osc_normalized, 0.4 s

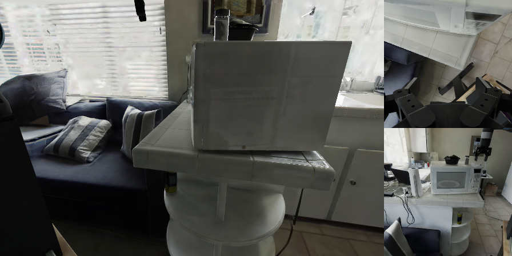R 401 -46 378, 8 -7 -99, -67 -74 0, 85. Camera 2 -531 274, 74 56 -36, 61 -79 1

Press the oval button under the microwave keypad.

[0.185, -0.190, -0.438, -0.109, -0.125, -0.007, -1.00]
